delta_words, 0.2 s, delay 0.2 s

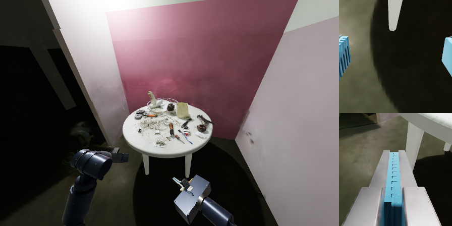R 29 558 268, -60 41 68, 75 0 66, 0. L -313 554 401, 1 80 59, 100 0 -1, 58. Base. Camera 666, 0 48 88, 100 0 0

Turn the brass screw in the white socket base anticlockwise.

R right 0 L right 0 close 1 B520502496
